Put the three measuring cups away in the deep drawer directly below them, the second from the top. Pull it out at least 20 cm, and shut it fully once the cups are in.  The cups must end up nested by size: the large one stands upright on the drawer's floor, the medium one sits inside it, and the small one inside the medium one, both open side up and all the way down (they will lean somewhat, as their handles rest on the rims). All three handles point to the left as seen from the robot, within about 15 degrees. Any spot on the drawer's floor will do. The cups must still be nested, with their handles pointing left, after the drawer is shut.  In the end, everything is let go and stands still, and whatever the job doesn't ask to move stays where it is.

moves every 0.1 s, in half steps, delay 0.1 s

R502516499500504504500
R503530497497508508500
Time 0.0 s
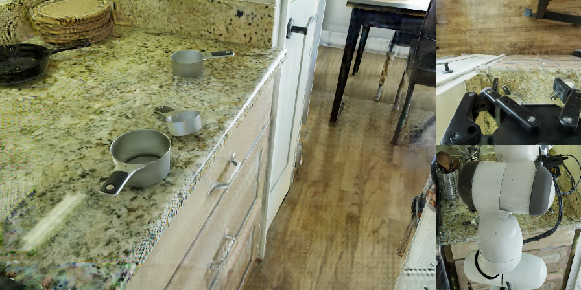C536 R530520413519597516460522411088e602433319

R507566495494516518492
R508594492492524527492
R513630490487532536485
R519654488483538542492
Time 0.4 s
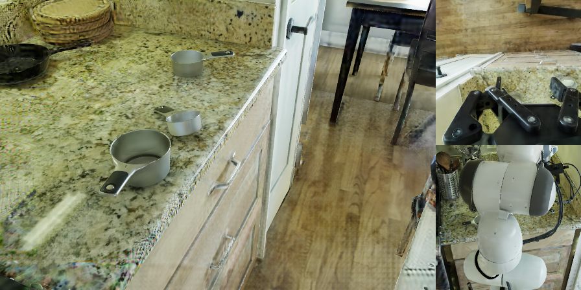C536 R531529412512599512453516413079e602433319

R522668485479542543485
R522672485477544544492
R521672487476544542485
R520672490476542540492
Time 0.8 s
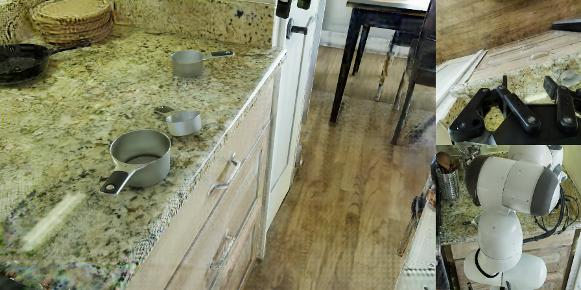C536 R534553410491600500434494425062e601433324

R516668491474538537486
R513622499482526525493
R510618504482524520494
R502582510491516515500
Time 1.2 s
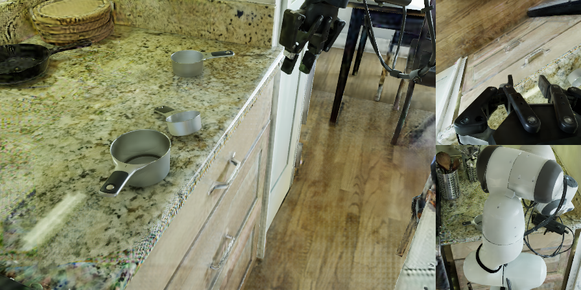C536 R537576406472595489424470442047e591435335

R498604512486520519494
R499630513479526524494
R498658512472528527490
R501680513466528527495
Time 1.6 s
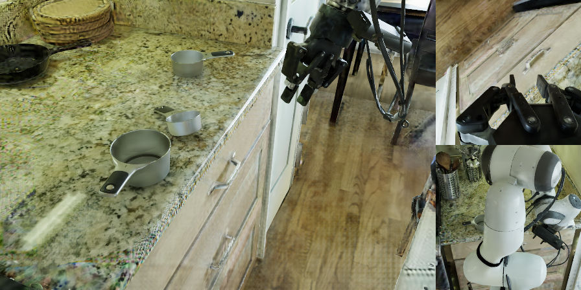C536 R537591404459590484421457456040e579440345

R495692515463526526492
R487698516464526528500
R479700513464526528493
R473700513462526529500
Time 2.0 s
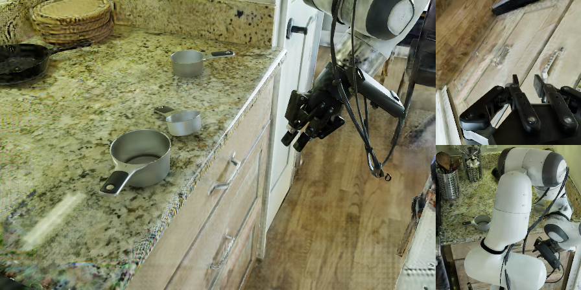C536 R538615402445580475423440478031e565458366

R470698510461524527500
R468696511461522527500
R466688512463522526500
R467682514461522525500
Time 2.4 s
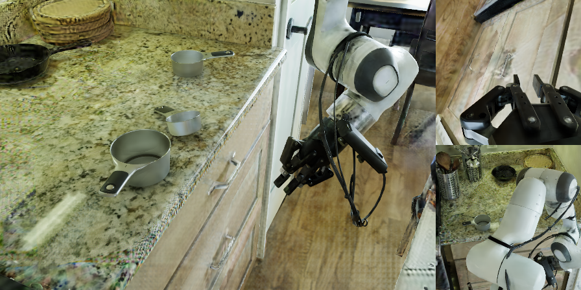C536 R535642400434567467429429499029e562485386

R469658515463520522495
R472638516469518519495
R476602514476514514495
R480574515480510510500
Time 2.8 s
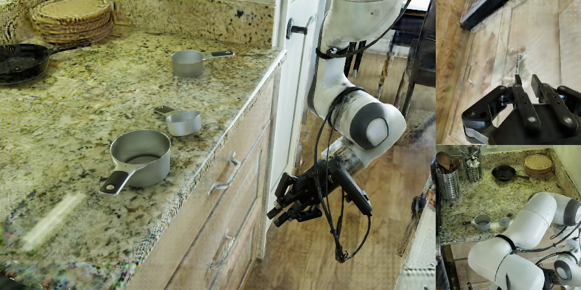C536 R533664400425555464437424517024e567512395

R485540515486506508500
R486518514492502506500
R490502513493500505500
R493496509495500504500
